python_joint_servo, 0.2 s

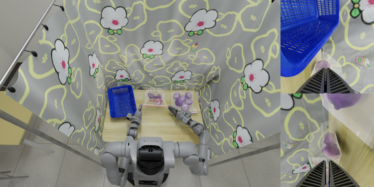R joints -93 -24 23 -98 137 -54 -27, 479 -216 121, 73 63 -27, -37 3 -93, 7. L joints 106 -2 16 -127 -82 0 21, 500 57 124, 92 -21 -31, 32 -2 95, 2. Camera -179 38 1428, 53 2 -85, 1 -100 -2
right.servo_j([-1.628, -0.413, 0.404, -1.712, 2.389, -0.949, -0.471])
right.gripper.move(0.007)
left.servo_j([1.852, -0.035, 0.277, -2.220, -1.431, 0.001, 0.364])
left.gripper.move(0.002)

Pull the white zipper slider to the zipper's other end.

right.servo_j([-1.610, -0.362, 0.421, -1.584, 2.141, -1.081, -0.218])
right.gripper.move(0.000)
left.servo_j([1.878, -0.015, 0.264, -2.069, -1.437, -0.016, 0.127])
left.gripper.move(0.000)
